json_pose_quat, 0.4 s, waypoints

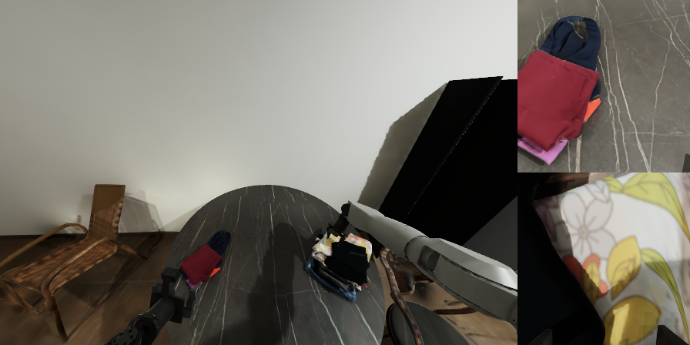R 678 -356 136, -22 27 -94, 77 64 1, 52. L 397 313 287, 83 -14 -54, -17 -99 0, 89. Base. Camera 152 65 870, 87 0 -49, 0 -100 0
{"right": {"position": [0.678, -0.356, 0.136], "rotation": [0.159, -0.417, -0.891, -0.080], "gripper": 0.052}, "left": {"position": [0.397, 0.313, 0.287], "rotation": [0.039, 0.873, -0.075, 0.480], "gripper": 0.089}, "base": [0.000, 0.000, 0.000]}

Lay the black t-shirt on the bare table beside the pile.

{"right": {"position": [0.676, -0.354, 0.129], "rotation": [0.161, -0.416, -0.891, -0.079], "gripper": 0.049}}
